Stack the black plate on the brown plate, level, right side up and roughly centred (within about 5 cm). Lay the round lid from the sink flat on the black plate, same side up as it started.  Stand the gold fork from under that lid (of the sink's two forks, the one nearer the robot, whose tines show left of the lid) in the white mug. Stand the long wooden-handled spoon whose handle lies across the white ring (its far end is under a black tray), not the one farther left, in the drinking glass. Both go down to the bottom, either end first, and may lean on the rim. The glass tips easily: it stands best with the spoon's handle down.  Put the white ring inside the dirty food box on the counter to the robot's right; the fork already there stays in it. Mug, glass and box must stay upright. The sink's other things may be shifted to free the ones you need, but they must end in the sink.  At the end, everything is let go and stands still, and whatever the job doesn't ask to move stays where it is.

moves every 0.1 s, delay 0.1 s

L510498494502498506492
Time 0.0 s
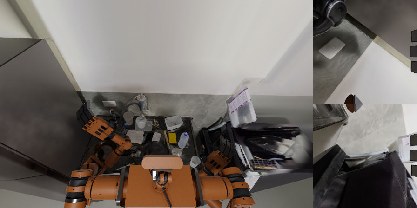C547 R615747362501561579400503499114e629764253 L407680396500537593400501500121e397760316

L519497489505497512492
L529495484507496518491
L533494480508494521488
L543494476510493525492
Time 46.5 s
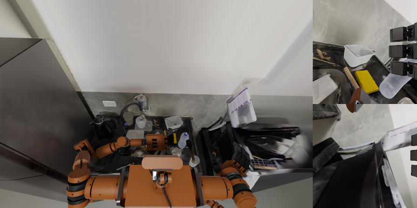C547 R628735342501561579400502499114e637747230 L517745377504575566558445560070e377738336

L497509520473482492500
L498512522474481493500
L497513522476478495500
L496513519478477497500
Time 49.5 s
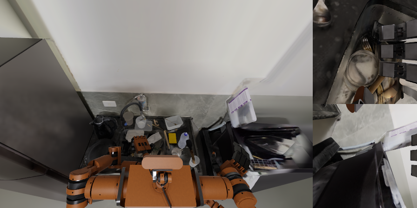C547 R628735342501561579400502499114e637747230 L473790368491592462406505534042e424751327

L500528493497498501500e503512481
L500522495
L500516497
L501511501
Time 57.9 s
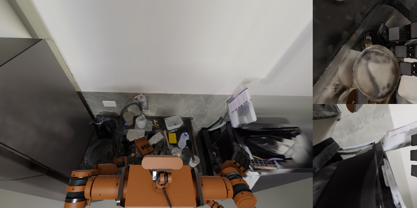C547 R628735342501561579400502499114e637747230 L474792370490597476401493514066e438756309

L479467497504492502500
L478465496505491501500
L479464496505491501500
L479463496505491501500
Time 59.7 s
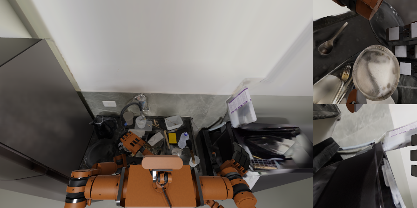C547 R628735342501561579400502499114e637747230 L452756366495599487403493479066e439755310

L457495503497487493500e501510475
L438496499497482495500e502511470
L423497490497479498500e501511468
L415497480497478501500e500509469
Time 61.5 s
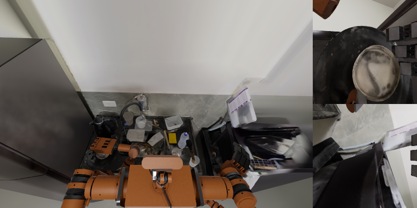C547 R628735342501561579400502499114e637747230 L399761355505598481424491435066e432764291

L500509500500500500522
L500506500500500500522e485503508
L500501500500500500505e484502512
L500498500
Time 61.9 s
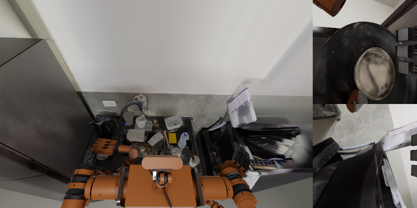C547 R628735342501561579400502499114e637747230 L399765354506598481425492435085e429765292

L502491502
L503486503500501501500
L511485508501507504500e497499506
L518487512501512507500e494500502
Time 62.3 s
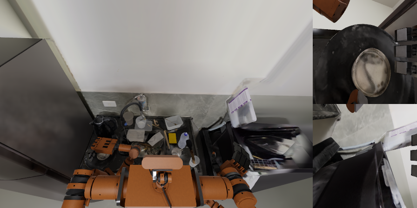C547 R628735342501561579400502499114e637747230 L402760356502598481422490438085e427765294

L525492516501518510491
L531497518501522513491
L534501519500523513496
L534503520500522512493
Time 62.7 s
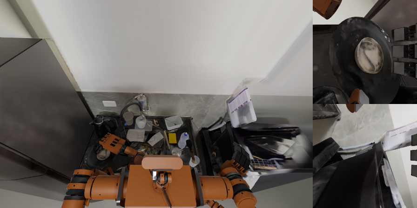C547 R628735342501561579400502499114e637747230 L412757363484597484411478459073e424766293

L536508520500520509500
L539513521498518507500
L539517520497516504500e498499508
L541519521497517503500e499498510
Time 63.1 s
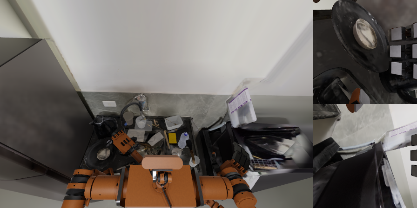C547 R628735342501561579400502499114e637747230 L430763372467594490407466489069e422766292

L541520517497514501500
L542522511497512500500
L542524504496509497490
L542525500495507494490
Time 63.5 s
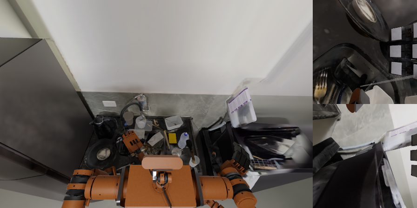C547 R628735342501561579400502499114e637747230 L448772378466594493406467508056e426765293

L542526498495506493495
L542526497495506493492
L533521497495505494500e514495504
L527516497496504496500e510495507
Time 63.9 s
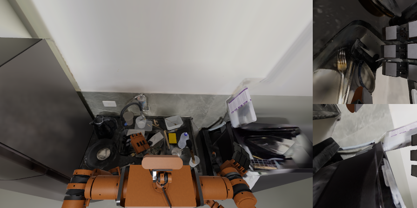C547 R628735342501561579400502499114e637747230 L465783377475596488404478519050e433763293

L514509499498502498500
L503502500
hold
hold
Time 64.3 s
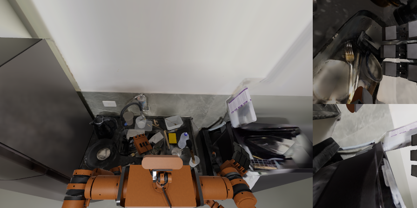C547 R628735342501561579400502499114e637747230 L468785377477596487404480521050e435762294

hold
L501500500e500500502
L503501501500501497500e498499507
L506503502499501494500e494499513
L508505502498502493500e493498520
L511505501497503491500e490496526
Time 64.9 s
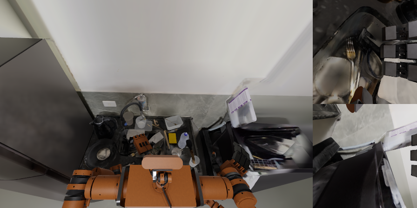C547 R628735342501561579400502499114e637747230 L470786377483598486404487523050e433762299

L511507500495503491500e488494531
L510508498494504492500e486492534
L507509495494505493500e484490536
L503510493493505495500e483487538
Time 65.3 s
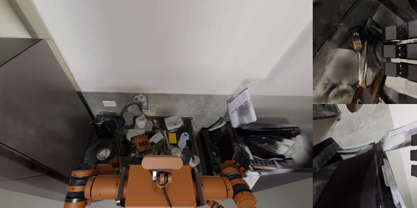C547 R628735342501561579400502499114e637747230 L475789376495598479404501529050e427758312

L498510491491504497500e484484538
L492511488490504499500e484482536
L485509487491504502500e483480535
L479507488492503504500e485480531
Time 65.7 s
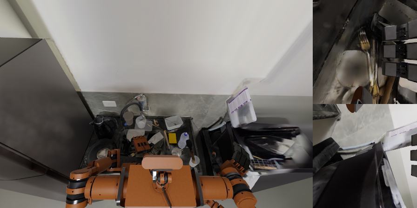C547 R628735342501561579400502499114e637747230 L473793371496595468406507534050e421753325

L475505489493502505500e486479529
L474504490493501506500e488480524
L477502492494500506500e491484518
L481501494496500504500e493488513
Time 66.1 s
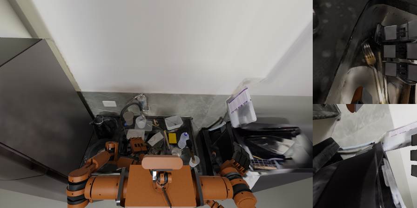C547 R628735342501561579400502499114e637747230 L463796367488590458407504536050e416745336

L488500497498500503500e495492508
L495500499e499496503
hold
hold
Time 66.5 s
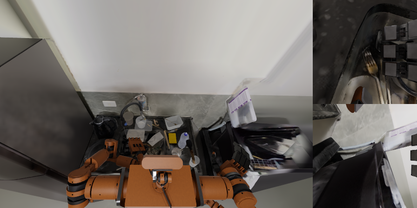C547 R628735342501561579400502499114e637747230 L459796365485588456407502536050e414742339

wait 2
L497505498500499500500
L494511495
L494516493500499500500
L494520492500498500500
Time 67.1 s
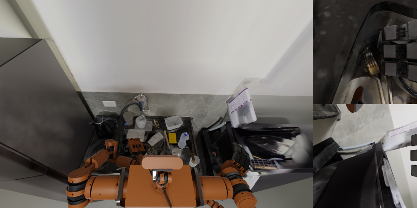C547 R628735342501561579400502499114e637747230 L457799364486589456406502534050e413744338

L496517495e494515485
L498513497e494513486
L500509499
L500508500
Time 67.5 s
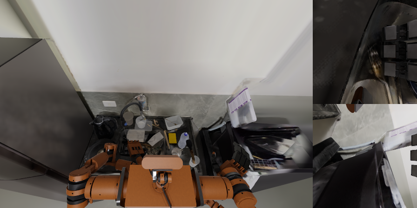C547 R628735342501561579400502499114e637747230 L456805363486589456406502533050e412748334

L503506501
L507503501500499500500
L510501501
L512501502500498499500e511505492
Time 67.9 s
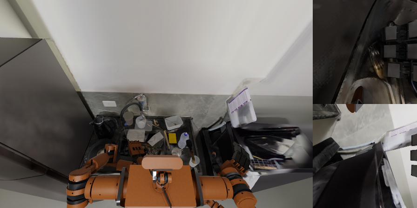C547 R628735342501561579400502499114e637747230 L458807363486589456405501532050e414749332

L512501502e511506491
L511500501500498500500
L512500502
L512500502500498500500
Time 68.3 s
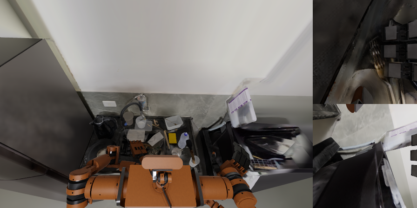C547 R628735342501561579400502499114e637747230 L462807364487589456405501530050e418750330

L511500502
L512500502500498499500e512504491
L512500502500498499500e512504490
L511500502500498500500
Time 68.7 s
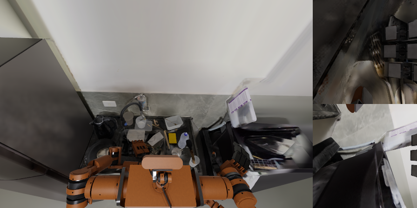C547 R628735342501561579400502499114e637747230 L467807365489589455404502527050e424751328

L511500502500498500500
L512500502
L510500501500498500500
L508500501
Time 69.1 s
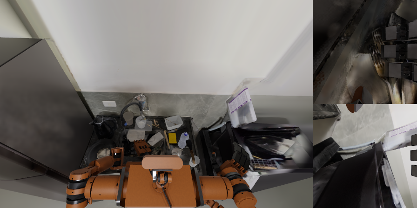C547 R628735342501561579400502499114e637747230 L472807366490589455403501524050e429751326

L504501501
L502500500e501503495
Le500503495
hold
